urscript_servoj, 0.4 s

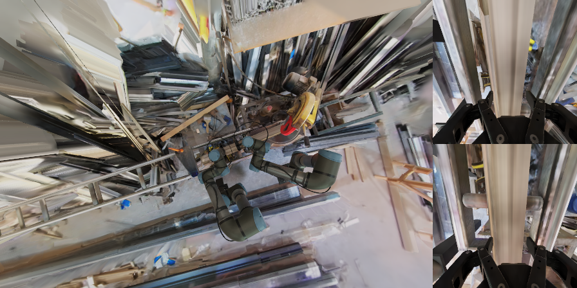R joints -36 -96 -115 -66 85 -40, 393 -41 122, 1 -14 -99, 100 6 0, 78. L joints -80 -80 -132 -60 73 -83, 378 167 127, 2 -27 -96, 100 6 0, 77. Camera 402 226 1525, 4 -1 -100, -31 -95 0
servoj([-0.6263, -1.6825, -2.0008, -1.1597, 1.4780, -0.6915]) # right
rq_move(27) # right
servoj([-1.3908, -1.4040, -2.3108, -1.0494, 1.2793, -1.4473]) # left
rq_move(30) # left

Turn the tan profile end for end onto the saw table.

servoj([-0.6264, -1.6936, -2.0012, -1.1575, 1.4765, -0.6817]) # right
rq_move(152) # right
servoj([-1.3940, -1.4219, -2.3219, -1.0230, 1.2718, -1.4507]) # left
rq_move(151) # left
